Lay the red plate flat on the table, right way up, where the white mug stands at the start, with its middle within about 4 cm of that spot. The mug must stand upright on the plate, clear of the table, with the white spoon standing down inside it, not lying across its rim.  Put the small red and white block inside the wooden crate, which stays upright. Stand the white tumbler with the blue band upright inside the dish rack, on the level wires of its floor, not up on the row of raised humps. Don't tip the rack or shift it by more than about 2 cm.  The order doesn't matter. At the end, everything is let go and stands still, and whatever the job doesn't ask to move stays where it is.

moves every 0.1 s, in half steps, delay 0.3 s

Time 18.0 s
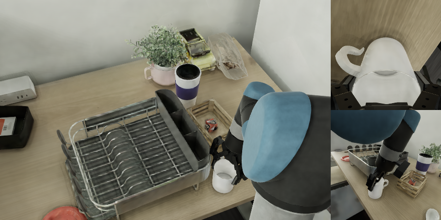C547 R543729396478595479568500427068

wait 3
R508480506
R517458513
R529448523
R538442530
R531452526
R523466521
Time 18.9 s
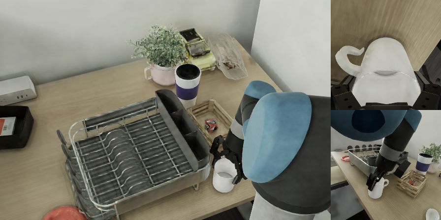C547 R544728396477595479568500427067

R515478513
R508486508
R504490506
R502492504
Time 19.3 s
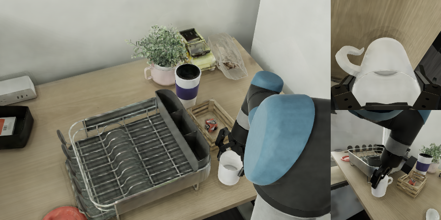C547 R547723399477595478568500427067

R502492502
R502494502
hold
hold
